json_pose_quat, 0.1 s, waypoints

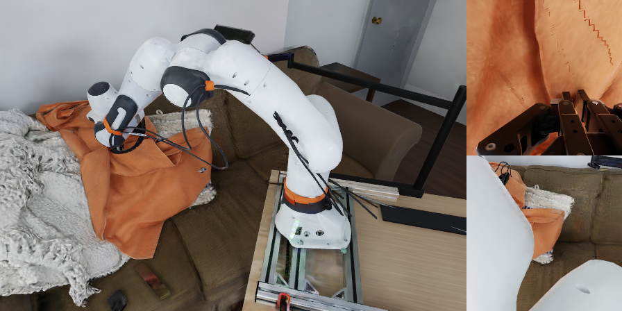R 206 725 314, 30 17 -94, -81 -47 -35, 11. Camera -672 38 1041, 78 20 -59, 24 -97 0
{"arm": {"position": [0.206, 0.725, 0.314], "rotation": [0.150, -0.854, 0.490, -0.091], "gripper": 0.011}}

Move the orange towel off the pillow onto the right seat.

{"arm": {"rotation": [0.151, -0.853, 0.492, -0.087], "gripper": 0.000}}
